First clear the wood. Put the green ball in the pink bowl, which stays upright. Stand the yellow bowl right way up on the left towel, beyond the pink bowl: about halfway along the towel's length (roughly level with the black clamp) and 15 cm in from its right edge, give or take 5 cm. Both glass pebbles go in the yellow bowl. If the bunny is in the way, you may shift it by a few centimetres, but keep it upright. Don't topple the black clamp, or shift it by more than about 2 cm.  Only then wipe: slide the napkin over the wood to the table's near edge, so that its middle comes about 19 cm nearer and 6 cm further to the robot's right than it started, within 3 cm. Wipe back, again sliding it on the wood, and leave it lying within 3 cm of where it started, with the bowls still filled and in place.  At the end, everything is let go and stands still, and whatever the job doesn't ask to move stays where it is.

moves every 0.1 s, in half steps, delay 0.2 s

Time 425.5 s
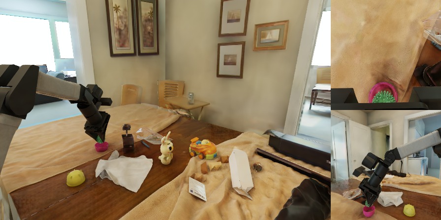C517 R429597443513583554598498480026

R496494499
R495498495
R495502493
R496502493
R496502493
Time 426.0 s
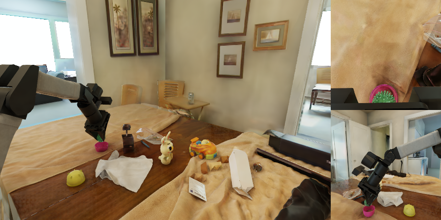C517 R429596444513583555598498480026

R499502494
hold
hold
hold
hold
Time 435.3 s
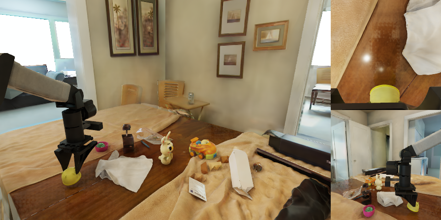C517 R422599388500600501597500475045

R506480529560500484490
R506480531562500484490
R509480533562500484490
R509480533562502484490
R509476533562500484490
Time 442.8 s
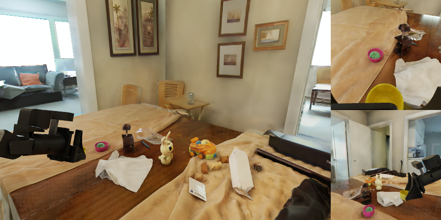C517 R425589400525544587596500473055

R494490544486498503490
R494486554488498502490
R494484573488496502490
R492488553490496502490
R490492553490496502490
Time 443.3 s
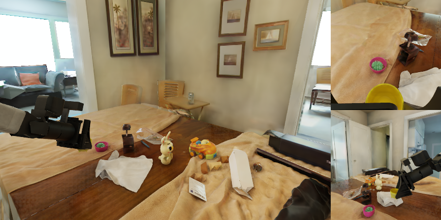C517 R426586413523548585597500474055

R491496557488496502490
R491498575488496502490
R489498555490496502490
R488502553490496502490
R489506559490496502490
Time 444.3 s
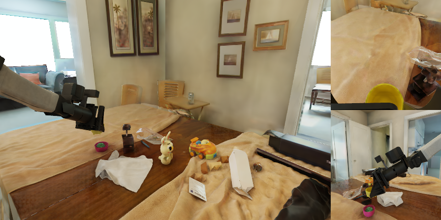C517 R428582441520548585597500477055

R488520553490496500490
R486524552490494500490
R485524558490494500490
R487524578492492500490
R484524554490492500490
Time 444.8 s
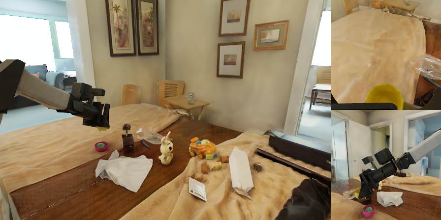C517 R430584455520548586597500477055

R482530551490492500490
R480532555490492500490
R482536575492492500490
R478534551490492500490
R477542549488492500490
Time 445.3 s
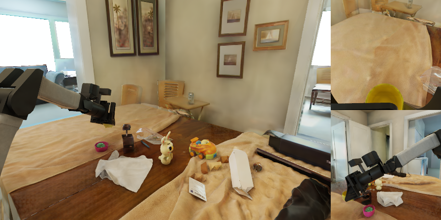C517 R433586470520546587597500478055

R478544553488490500490
R481542569492490500490
R479556557490490500490
R473566540486490501490
R472560522486490501490
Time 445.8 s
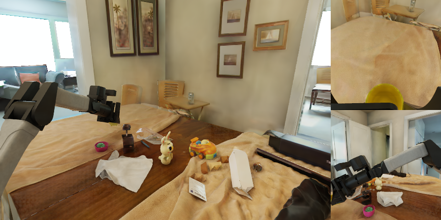C517 R434590484519543588598500478055

R469558510486490501490
R468552504486490501490
R468546504490490500490
R468536504490490500490
R468534502492490500490
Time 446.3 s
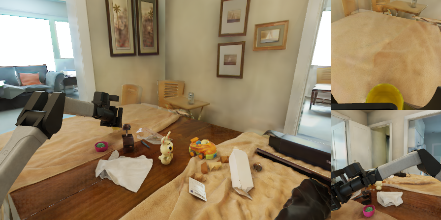C517 R435598489519545587598500479055

R468534504492490500490
R471534506494490499490
R471534508494490499490
R471532508496490499490
R471524510496492499490
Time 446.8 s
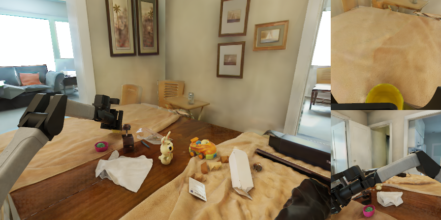C517 R435603489518547586598501479055

R471514510498492498490
R472506512500492498490
R471504510500492498490
R471504510500492498490
R471504510500492498490
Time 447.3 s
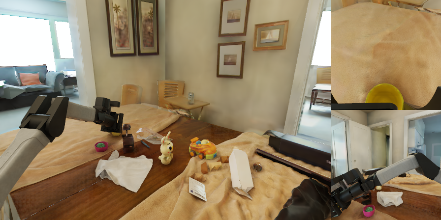C517 R435606489518548586598501479055

R471504510500492498490
R475504509500492498490
R483502505500494498490
R494502501
R504502499
R508502498
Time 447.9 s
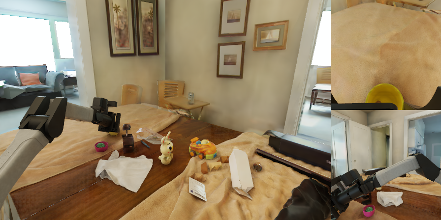C517 R431606490515548586598500483055

R506500499
R504502497
hold
R502496498498500500518
R502490498498500500518
R502476498498500500519
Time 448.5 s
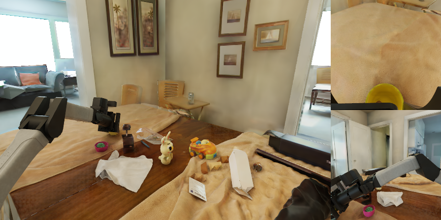C517 R430606491515548587599499483055

R501470494
R499446484
R499424474492500502500
R497386464490502502500
R497344456492504502500
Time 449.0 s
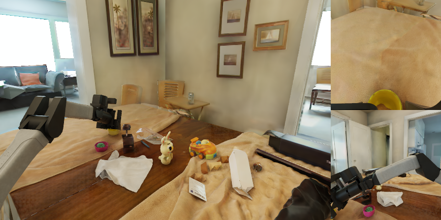C517 R430602492515547587599499483075

R499346464
R502324451500508500500
R505326434496510501500
R504372438492510502500
R516382415490512502500
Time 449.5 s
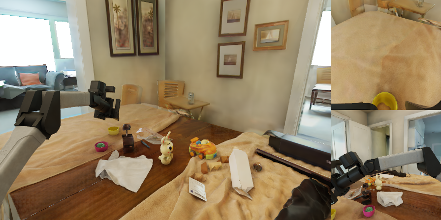C517 R430588489515550586599500484075

R529390392488516502500
R543410377486518503500
R557424376490520502500
R564440381494522501500
R551464410494518501500
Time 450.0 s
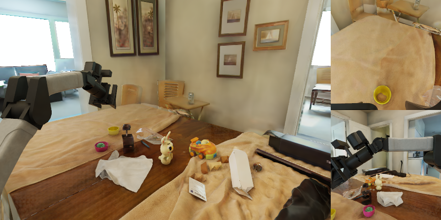C517 R431567476516553584598499482075

R547478419498516500500
R547484419502514500500
R553486406504514499500
R551464427510512498500
R555454436517512495500
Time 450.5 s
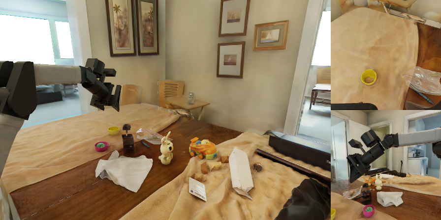C517 R439567459521559578597499474075

R551458439519508494500
R549476427517506495500
R544476442515504495500
R546480446515506493500
R548482445517504493500
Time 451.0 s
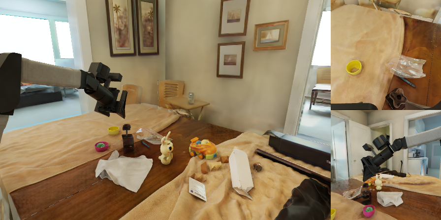C517 R449570446526558577595500468075

R550490435517504493500
R544484444515504493500
R549484449517504493500
R547486452520504490500
R552496443518504490500
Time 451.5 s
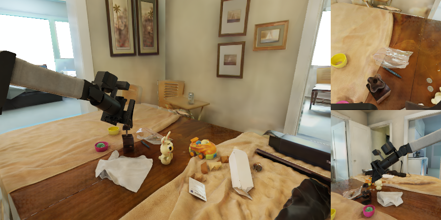C517 R459576435530556577593500464075

R545492450516504491500
R551490457518504490500
R551490459520502490500
R558496454522504487500
R549492458518504488500
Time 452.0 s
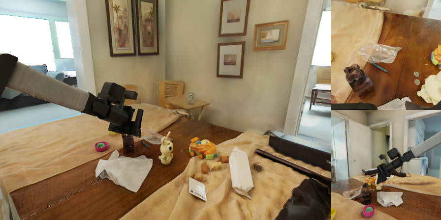C517 R469582427533552578592501461075

R552492465520504488500
R557496470522502487500
R565508469522504487500
R557518468516504491500
R548528476513504491500
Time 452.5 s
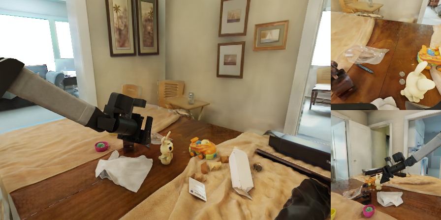C517 R480585420538543582590501457075

R538524486511502494500
R535516489511502492500
R534512487511502494500
R530508486509502494500
R524508487507502495500
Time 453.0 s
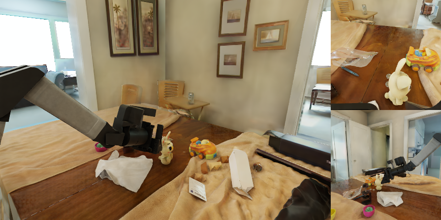C517 R490590417542536583589500455075

R518508488505502497500
R516506489505502497500
R518506488505504497500
R520506486505504497500
R518504486505504497500
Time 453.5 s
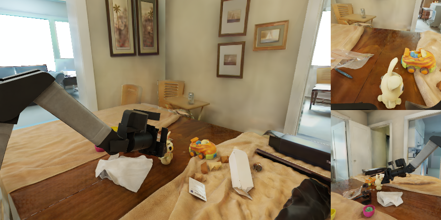C517 R495592416543532584589500454075

R512500487
R506498491
R502498491
R502500489
R502502489
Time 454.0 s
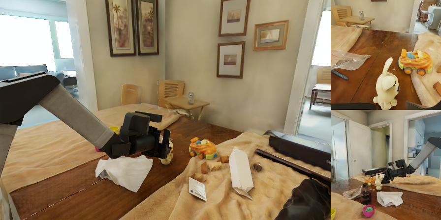C517 R497592416544530585589499454075

R500504490
R498506490
R496506493
R497500496
R500496498
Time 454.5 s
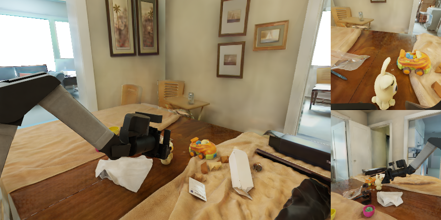C517 R497593415545529584588499453075

R500494500
R500494500
R500494500
R500496500
R500496500
R500496500
R500496500
R500496500
R509500516
R521506533
R530510547
R535518560
R533530561
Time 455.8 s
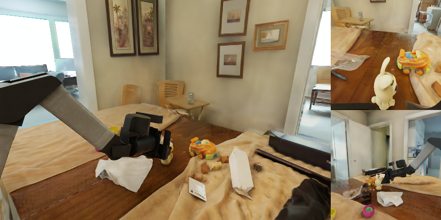C517 R499592416545528585588499453075

R525536562497502505500
R511532547495502505500
R504530528493502505500
R499528515493504505500
R502528510493504505500
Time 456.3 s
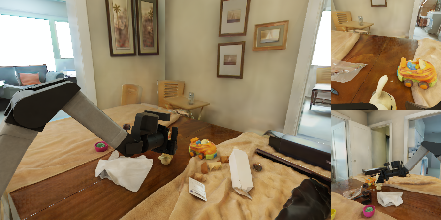C517 R505593425545525586589499454074

R502528510493504505460
R500528510493502505460
R498526509493502505460
R495522505493502505460
R495520503495500505465
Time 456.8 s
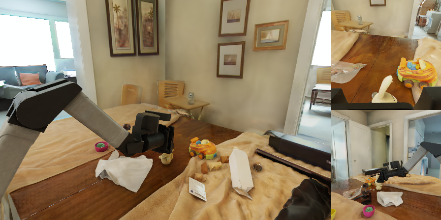C517 R505594426546526585588499453038

R494518501497498505465
R494518499497498505465
R494506499
R493494497
R493482497
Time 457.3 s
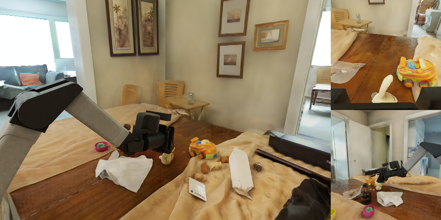C517 R506594427547527584588499452036

R493472497
R493472495
R493470495
R493468495
R495466493
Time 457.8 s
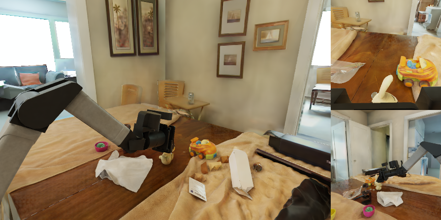C517 R506594427546529584588500452036

R500468488
R507468482
R513468475502498502490
R517468472505498503490
R524470467505498503490
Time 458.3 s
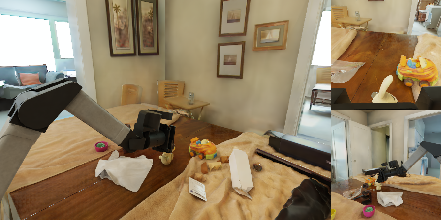C517 R506594427546530584588500452036

R529472462
R528478466
R524482469
R521488473
R520492476
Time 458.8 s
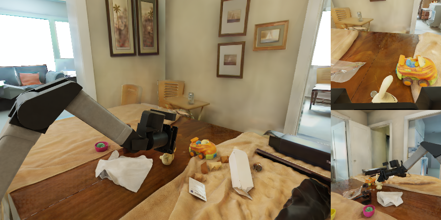C517 R507594425543530585589504454035

R520498478
R520502478
R520508478
R520512478
R520516478
R520520478
R520520478
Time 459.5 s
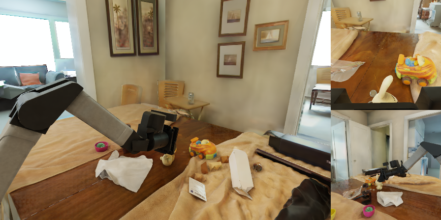C517 R507594425543530585589504454035

R518518478
R516518476
R515518475
R515520475
R515520475
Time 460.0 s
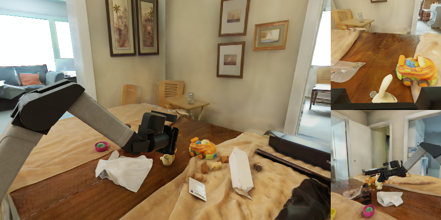C517 R507594426542529586589504455035

R516520476
R516518476496506501490
R516518478496506501490
R514518479494508501490
R515518481494508501490
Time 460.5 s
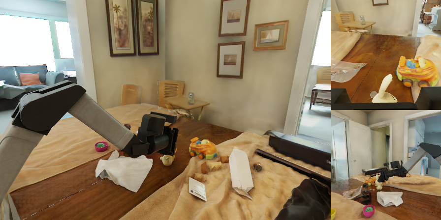C517 R507594425541526587590504456035

R515518481494508501490
R513518481492508502490
R513518483493508504490
R511518484493508504490
R511518484493506504490
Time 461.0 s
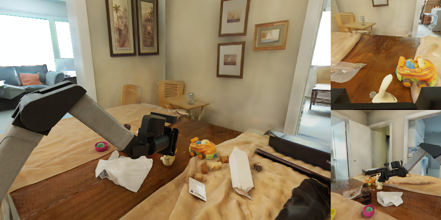C517 R508594425541525587590504456035

R509518486493506504490
R509518486493506504490
R507518486493506504490
R507518486493506504490
R507518486493506504490
R507518486493506504490
R508518488493506504490
R508518488493506504490
R508518488493506504490
R508518488492506502490
R508518488492506502490
R508518488493506504506
R508518488493506504500
R508518488492506502514
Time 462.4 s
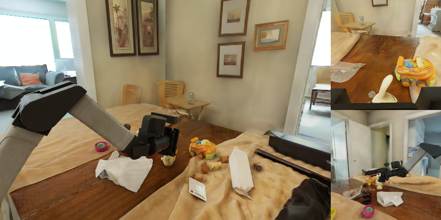C517 R508594424542525587590504456035

R506518489493506504500
R502518491493504504500
R484492513500496502488
R474470532506490499494
R477470527506492499500
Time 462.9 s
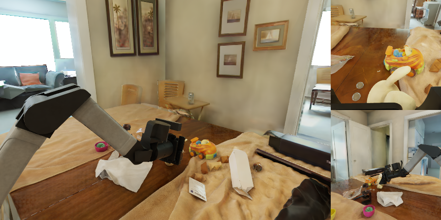C517 R512601419547531583586503450048

R480470524506492499507
R480470524506492499505
R480470524506492499508
R480468524506492499505
R480468524506492499500
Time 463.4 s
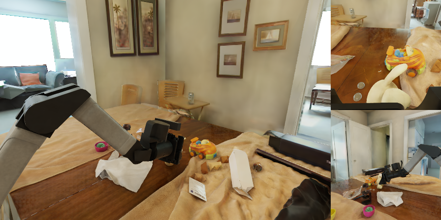C517 R512601420547531582586503449049

R482468524508492498500
R488464521507494496500
R495462515509496496500
R502460512509496494500
R506458509509498492500
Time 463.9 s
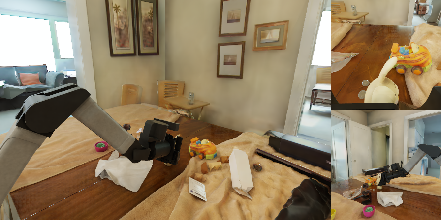C517 R509602421545534583587504451054

R504460509509498492500
R504462509509498494500
R504472509507498495500
R504482507505498497500
R505488507505498495500
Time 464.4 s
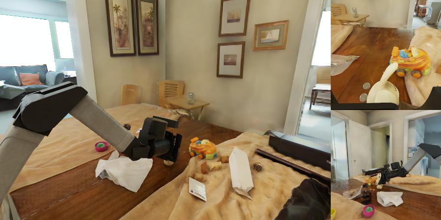C517 R509599421545532583587504451054

R505490505505498495500
R505490505
R507494503
R504498501
hold
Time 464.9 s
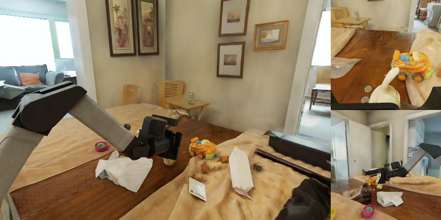C517 R509597422545529584588504452054

R500506500
R500510498
R500510498
R500510498
R500510498
R500510498
R498508498
R487500476498500502507
R474492452498500502507
R462486432496500503513
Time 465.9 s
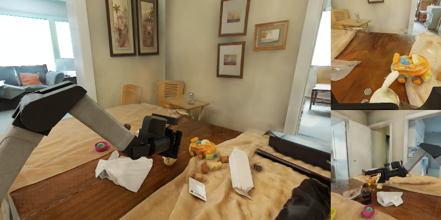C517 R510596423545528585588503453054

R461468418498502500507
R463444428503506493509
R457438437507508493500
R444424473512520489496
R439414500516532487494
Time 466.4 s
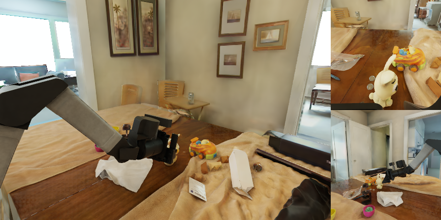C517 R502593412545530584587505452070

R454408527518546486487
R470406545518552486500
R513424542512562489486
R545440534507570495500
R572460535500574500487
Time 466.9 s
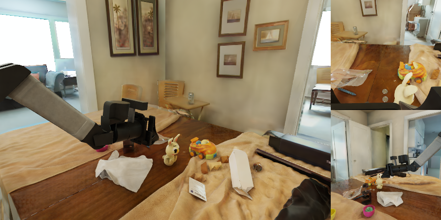C517 R489577418558518580581502441053

R578508533490574512500
R570572523479570527487
R555610518470566535500
R536632505467562541493
R520636498466558544500
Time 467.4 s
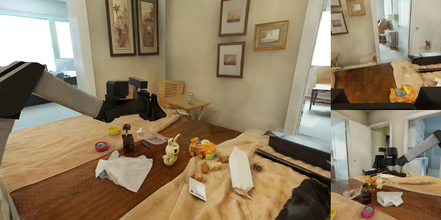C517 R500562433583509556555506417033

R495642485466554545500
R477648476468550545500
R473628465471538536500
R464624460472532534500
R463614458473528530500
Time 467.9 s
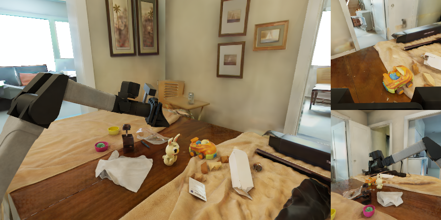C517 R503577439590531530529508405032

R464600464479526527500
R465590468480522522500
R469582469481518518500
R478574470482514514500
R484568473482512512500
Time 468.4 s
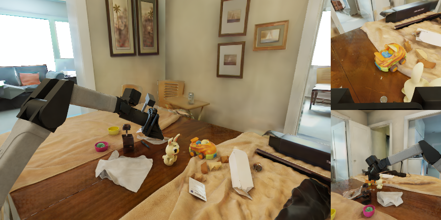C517 R497590437588545517516506401032

R487560474484510509500
R487558476483508507500
R487554476485508507500
R485554478485508505500
R485558476483506505500
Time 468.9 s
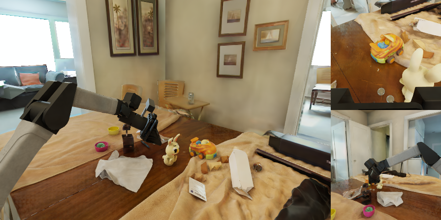C517 R496595436586549513512506401032

R485554476483506505500
R487550476481504506500
R489548474481504506500
R491548473481504506500
R491546475482504504500
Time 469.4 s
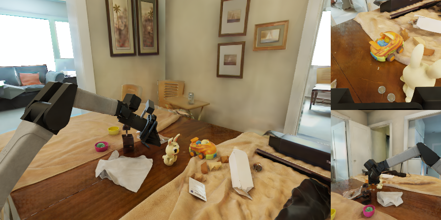C517 R495597437586550513511507401032

R491544475482504504500
R491540477484504503500
R490530482487502505500
R494516489492502502500
R497506495
